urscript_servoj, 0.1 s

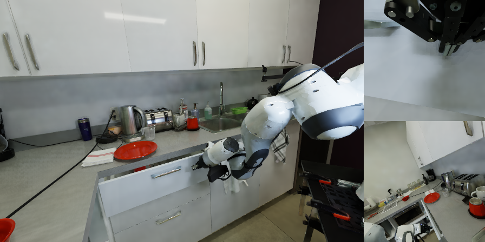R joints 46 71 -47 -109 -7 203 69, 731 11 -106, 70 -28 -66, -38 -93 -1, 1. Camera 371 700 380, 51 -83 -24, -86 -50 -8
servoj([0.8012, 1.2435, -0.8211, -1.9064, -0.1157, 3.5486, 1.1969])
rq_move(253)

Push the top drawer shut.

servoj([0.7019, 1.3292, -0.8270, -1.7481, -0.1168, 3.5532, 1.1786])
rq_move(255)
